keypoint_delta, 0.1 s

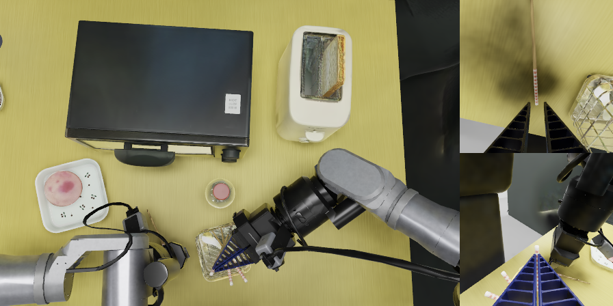R 4 694 -109, -77 21 -61, -64 -15 75, 4. L -104 831 -121, 8 100 -4, 89 -5 45, 22. Camera 872, 4 99 15, 100 -4 0

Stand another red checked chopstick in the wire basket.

R501506499499500501505501495 L501503500502500502494500498
